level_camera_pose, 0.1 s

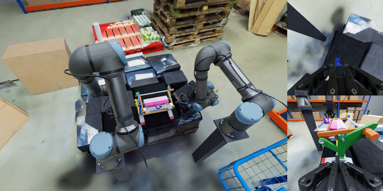R 283 1031 708, -84 50 -19, -22 0 98, 0. L -193 1007 530, -9 99 -7, -60 0 80, 21. Camera 1146, -1 79 61, 100 1 0
R571758427416550481478500598000 L452752382491599493440500580021

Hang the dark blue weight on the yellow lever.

L460749383489599500474497596000
